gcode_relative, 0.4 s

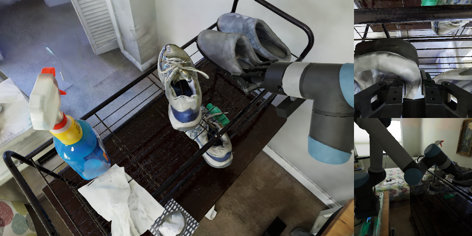R 646 -156 360, 77 1 -63, -1 100 0, 19. Camera 460 238 866, 34 -30 -89, -65 -76 1

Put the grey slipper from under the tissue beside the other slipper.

G91 G1 X0.3 Y-0.1 Z-0.3 A0.0 B0.0 C0.0 S47.7
